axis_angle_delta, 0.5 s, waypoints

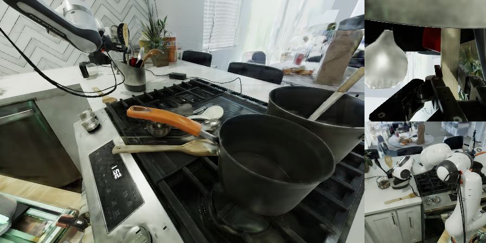R 745 -114 192, 85 -33 -40, 34 94 -3, 26. Camera -50 -633 311, 80 22 -55, 24 -97 -3

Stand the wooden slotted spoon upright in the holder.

position: 0.6 0.2 -1.5; rotation: 0.19 -0.80 -0.56 1.8; gripper: 0.0
